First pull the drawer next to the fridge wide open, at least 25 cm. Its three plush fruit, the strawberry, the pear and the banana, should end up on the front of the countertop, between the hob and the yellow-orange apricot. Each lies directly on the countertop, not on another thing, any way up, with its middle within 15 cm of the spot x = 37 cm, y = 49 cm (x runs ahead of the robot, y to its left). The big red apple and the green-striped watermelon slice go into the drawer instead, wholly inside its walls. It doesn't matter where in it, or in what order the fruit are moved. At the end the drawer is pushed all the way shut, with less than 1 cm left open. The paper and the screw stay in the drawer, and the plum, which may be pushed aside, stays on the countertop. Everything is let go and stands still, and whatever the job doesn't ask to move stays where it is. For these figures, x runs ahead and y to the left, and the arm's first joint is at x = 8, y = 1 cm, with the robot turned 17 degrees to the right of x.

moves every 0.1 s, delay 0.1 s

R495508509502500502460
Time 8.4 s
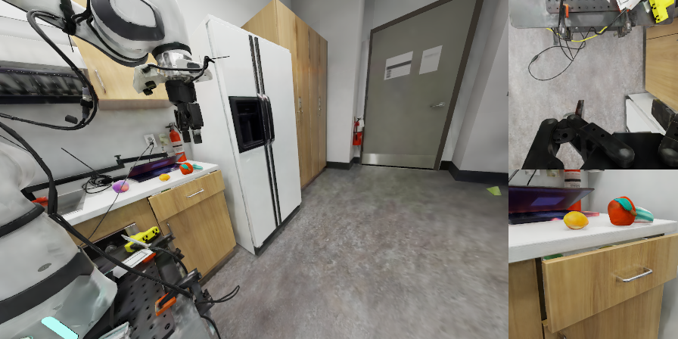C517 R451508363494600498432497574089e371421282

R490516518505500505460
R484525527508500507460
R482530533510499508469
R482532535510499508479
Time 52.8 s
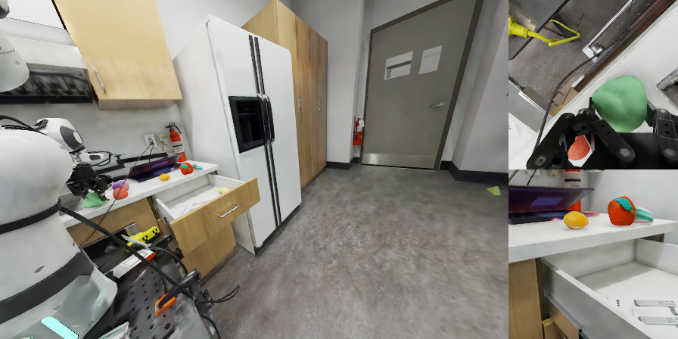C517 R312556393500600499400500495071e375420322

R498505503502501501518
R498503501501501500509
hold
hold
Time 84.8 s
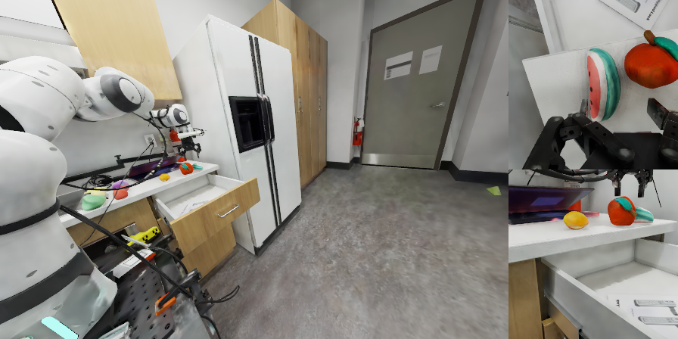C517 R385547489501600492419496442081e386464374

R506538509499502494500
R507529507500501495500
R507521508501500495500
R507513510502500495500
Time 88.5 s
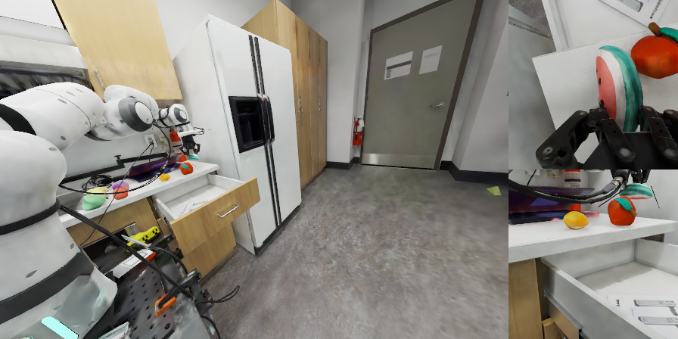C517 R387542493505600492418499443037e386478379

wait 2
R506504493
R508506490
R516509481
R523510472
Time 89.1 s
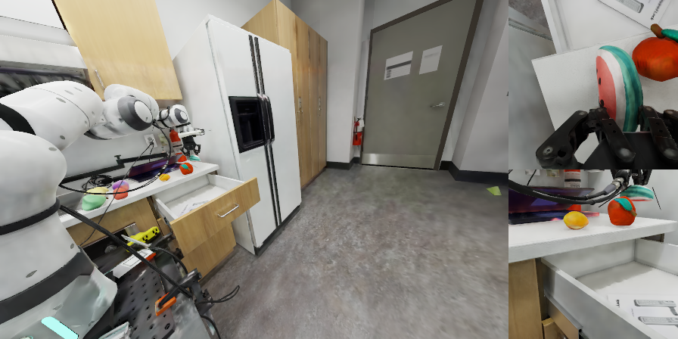C517 R388545492505599491417499444037e386474378

R528510463
R531510455
R532510450
R532510448
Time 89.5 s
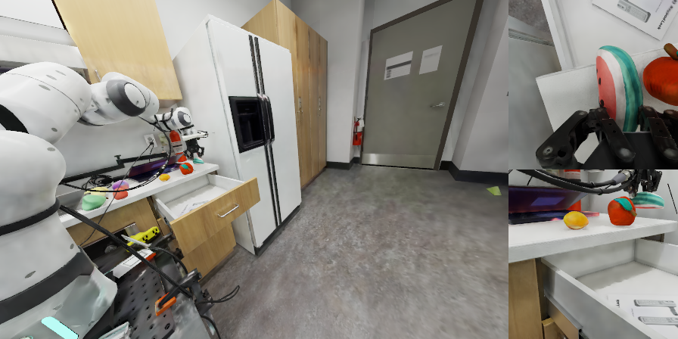C517 R395549487505599491417499444037e388464374

R532511448
R531513448
R531514450
R529519452
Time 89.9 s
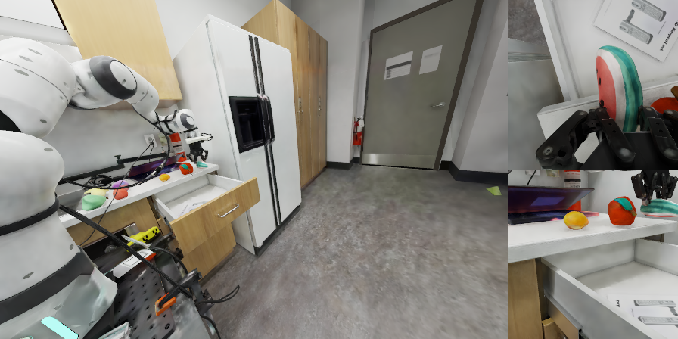C517 R404554476505599490417499444037e390453369

R528522455
R524528461
R521532465
R516537473
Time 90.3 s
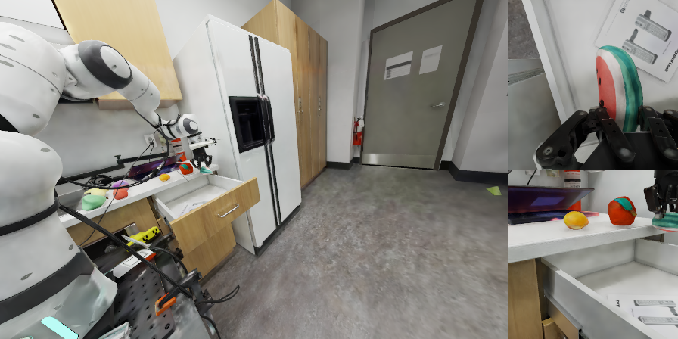C517 R411563466505599489417498444037e393448365

R513539478
R509542485
R507545491
R506547496
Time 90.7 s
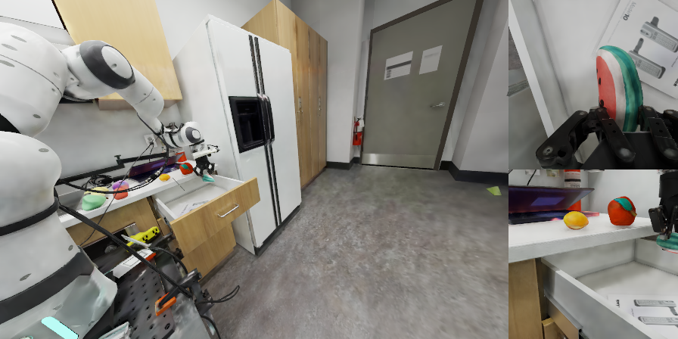C517 R414574461505599489418498443037e394449366

R505545498
R505536500
R505529501
R505522503503501500490
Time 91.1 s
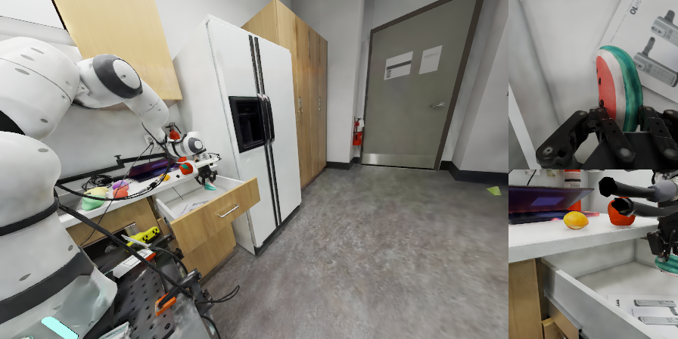C517 R414588459505599489418498443037e394455369

R505518504503501500490
R505516505503501500490
R505514505503501500490
R506513504503501500490
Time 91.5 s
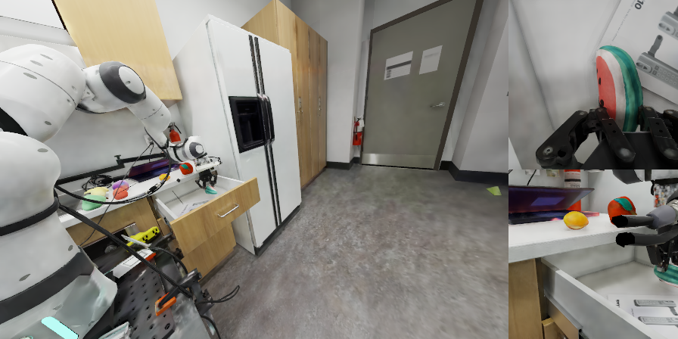C517 R414593459505599489418498443037e394458371

R506512504503501500490
R506511504503501500490
R505511504503501500490
R505508504503501500490
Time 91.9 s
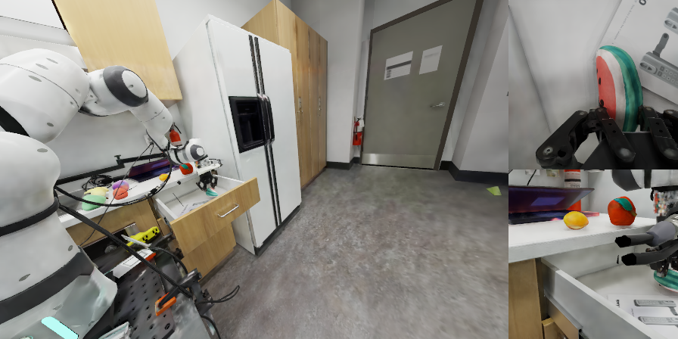C517 R414596459505599489418498443037e395460372

R505506504503501500490
R506503504503501500490
R506501504503501500539
R506501504503501500539
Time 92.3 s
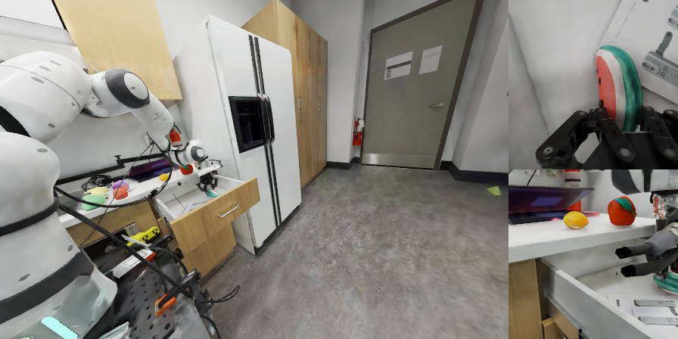C517 R414598459505599489418498443037e395461373

R505501503503501500539
R504501502502501500530
R503502500501501500521
R501501499501500500512
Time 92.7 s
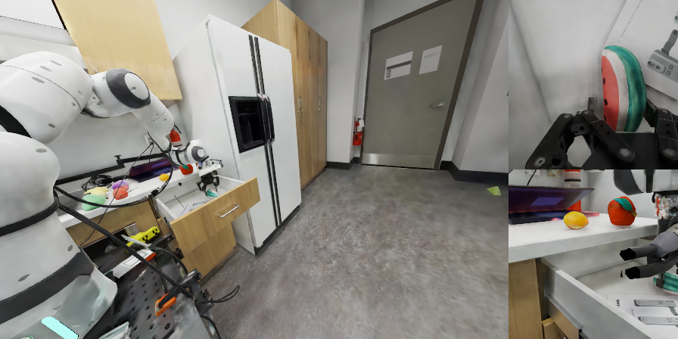C517 R415598460505599491418499443069e395461373

hold
R498500498
R499499497
R499499497
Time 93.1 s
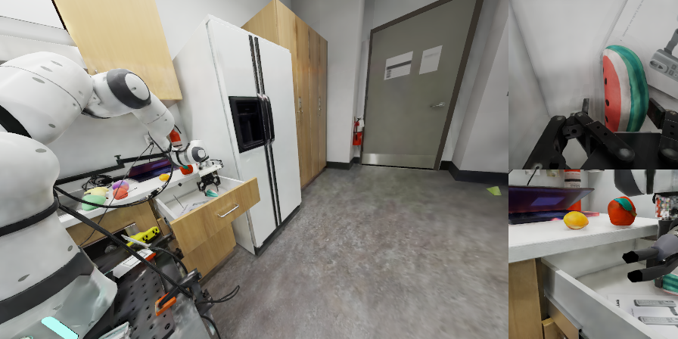C517 R415599460505600492418500443077e395461373

R500498498
R500498498
R500497499
R500497499
R500497499
R500482499
R500467499
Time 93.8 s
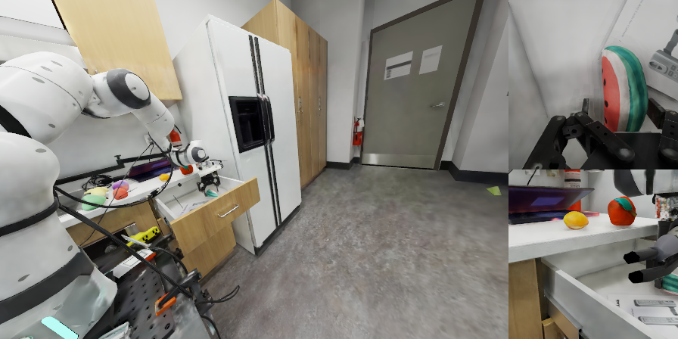C517 R415599460505600492418500443077e395460372

R500445498
R499429495
R496419490496500501513
R492416487495499503513
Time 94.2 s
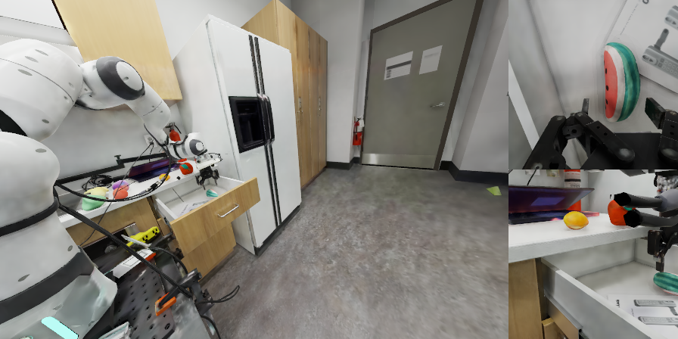C517 R415582462505600494418501443079e395452367

R486418484494498506510
R481421483493496509500
R473426487492495513500
R466430494492495515500
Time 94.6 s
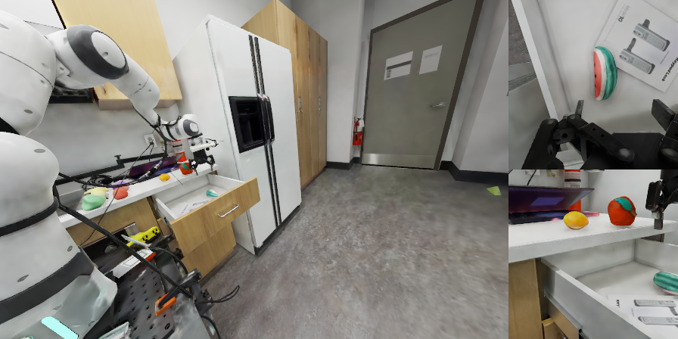C517 R411558459500599490419494441089e395442359

R461441507493496516500
R459453518493496515500
R459467526494496514500
R461478531494496513500
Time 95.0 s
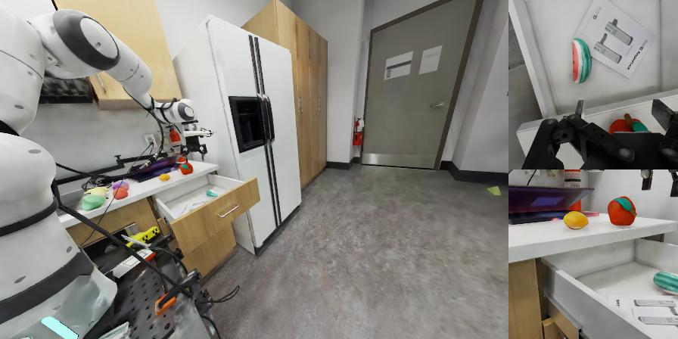C517 R400540461489598485423482438089e396440357

R472492527495497510500
R475497528495498509500
R477498526495498509500
R477496525495498509500
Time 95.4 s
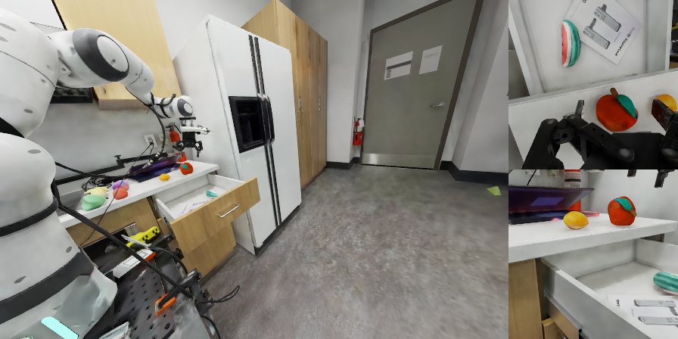C517 R394536466484597482426477437089e396444361

R481496522496499508500
R483496519497499507500
R484497517497500507500
R485497514497500506500
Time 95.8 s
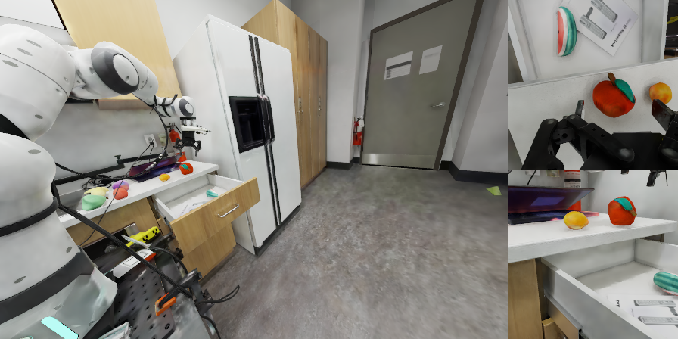C517 R389535471481596480428473436089e396450366

R485498513497500506500
R486498511496500506500
R486498511496500506500
R486499510497501505500
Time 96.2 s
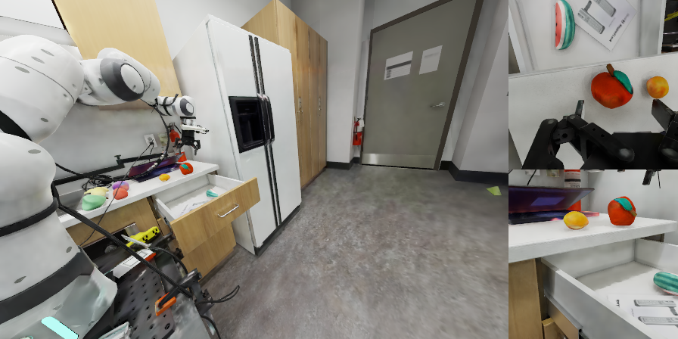C517 R387533474479596479430470435089e396455369

R487500509497501505500
R489501506497501504500
R490501504497501504500
R492501503497502504500
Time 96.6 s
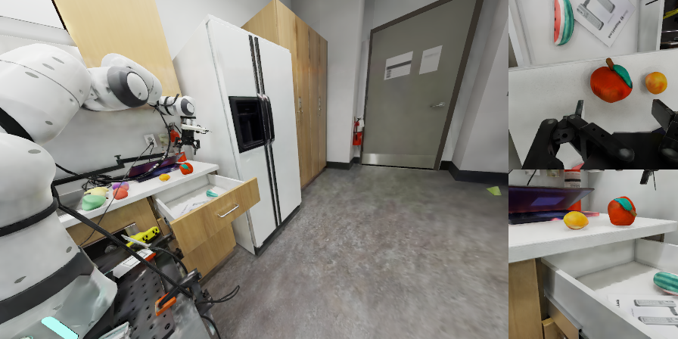C517 R386533476478595479431469435089e396458371

R492501502497502503500
R492501501497502503500
R492502501497501503500
R493501502498501503500
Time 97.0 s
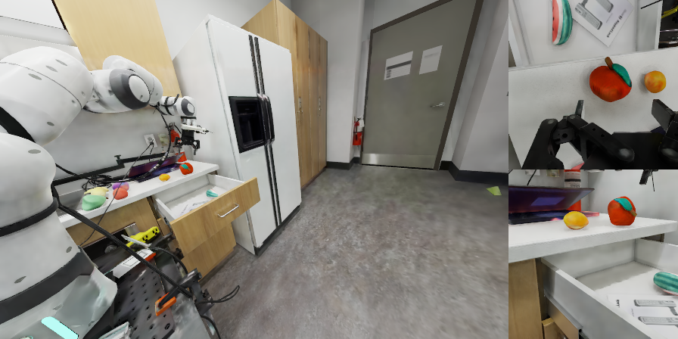C517 R385533475476594477431467436089e396460372

R496499504
R498496505
R499495504
R500495502
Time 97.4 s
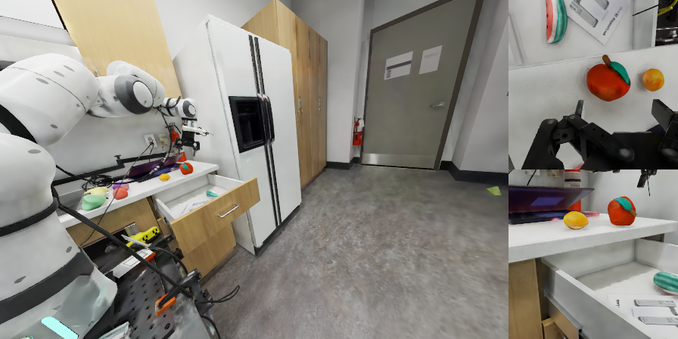C517 R384534476474594476431465437089e396463374

R500497500
hold
hold
hold
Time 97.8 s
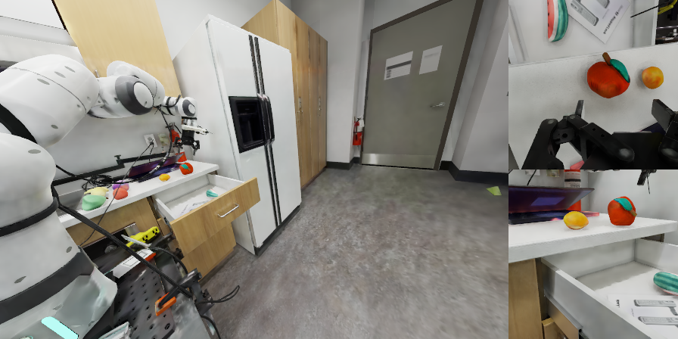C517 R383533477474594477431465437089e396463374

hold
R501501498
R501501498
R501501498
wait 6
R501509496501499499500
R501519492501498499500
